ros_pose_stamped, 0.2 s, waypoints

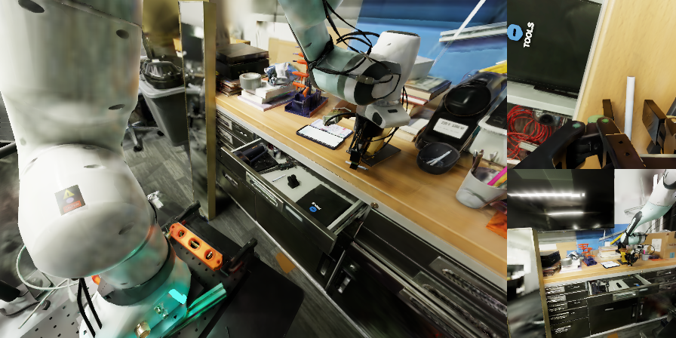R 579 -227 15, 2 0 -100, 100 1 2, 29. Camera -12 -297 429, 59 48 -65, 62 -79 -3
pose: {position: {x: 0.5786, y: -0.2271, z: 0.0154}, orientation: {x: 0.704, y: 0.710, z: 0.009, w: 0.009}}
gripper: {position: 0.0288}

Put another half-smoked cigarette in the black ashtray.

pose: {position: {x: 0.5797, y: -0.2257, z: 0.0078}, orientation: {x: 0.698, y: 0.716, z: 0.021, w: 0.018}}
gripper: {position: 0.0291}
